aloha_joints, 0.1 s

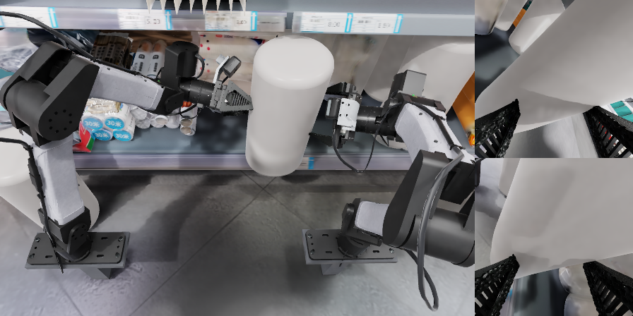R joints -19 60 39 -41 -68 -107, 246 -228 203, 48 81 -33, 71 -14 69, 94. L joints -36 108 61 28 66 -35, 266 -81 201, -24 -96 -13, -62 5 78, 94. Camera -252 -15 721, 58 -5 -81, -3 -100 4
[-0.634, 1.878, 1.068, 0.493, 1.150, -0.610, 1.00, -0.333, 1.048, 0.677, -0.710, -1.185, -1.867, 1.00]

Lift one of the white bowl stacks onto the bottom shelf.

[-0.650, 2.017, 1.334, 0.503, 1.205, -0.612, 1.00, -0.334, 1.190, 0.780, -0.639, -1.301, -1.892, 1.00]
